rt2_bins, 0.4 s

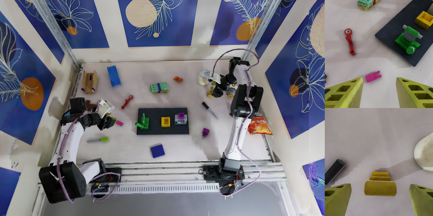R 473 -316 65, 13 48 -87, 97 -26 0, 72. L 261 249 144, 48 -54 -69, -75 -66 0, 41. Camera -169 -15 949, 51 1 -86, -2 -100 -2

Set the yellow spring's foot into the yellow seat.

0 128 131 122 129 129 129 56 128 128 128 128 128 128 140
